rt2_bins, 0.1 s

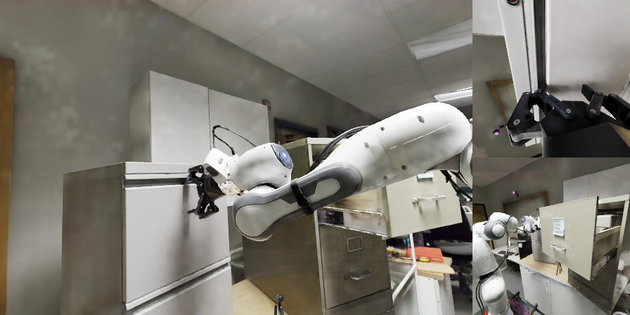R 699 164 574, 95 17 -28, -27 -4 -96, 82. Camera 70 536 620, 73 -68 10, -68 -73 -5

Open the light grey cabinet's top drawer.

0 115 126 125 128 130 128 0
